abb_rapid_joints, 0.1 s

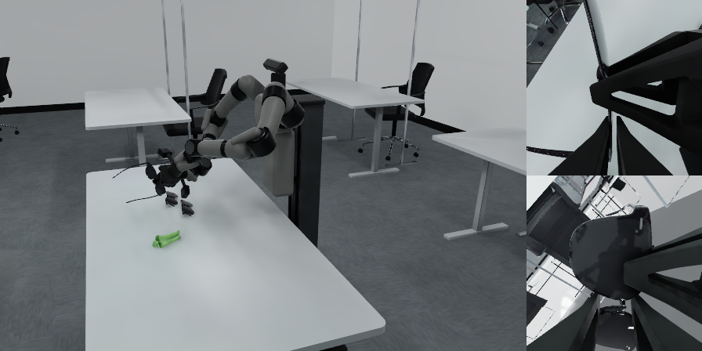R joints -39 40 -82 -100 -82 48 4, 536 -16 192, 88 48 3, -34 58 74, 28. L joints -49 47 -62 -115 44 37 -4, 517 16 182, 45 -53 -72, -86 -48 -18, 6. Torso joints 619. Base. Camera 680 1759 840, -30 -89 -34, -95 32 0
T_ROB_R: MoveAbsJ [-39.1,40.3,-82.4,-100.2,-82.4,47.9,4.0], vmax, fine, tool0;
T_ROB_R: g_MoveTo 28.5;
T_ROB_L: MoveAbsJ [-49.1,47.2,-61.8,-114.7,43.9,37.0,-4.1], vmax, fine, tool0;
T_ROB_L: g_MoveTo 5.9;
Set_torso [618.6];
Set_base [0.0,0.0,0.0];

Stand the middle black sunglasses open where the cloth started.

T_ROB_R: MoveAbsJ [-39.1,40.4,-82.2,-100.2,-82.1,47.9,4.2], vmax, fine, tool0;
T_ROB_R: g_MoveTo 24.5;
T_ROB_L: MoveAbsJ [-49.1,47.0,-61.7,-114.5,44.3,37.9,-3.8], vmax, fine, tool0;
T_ROB_L: g_MoveTo 0.0;
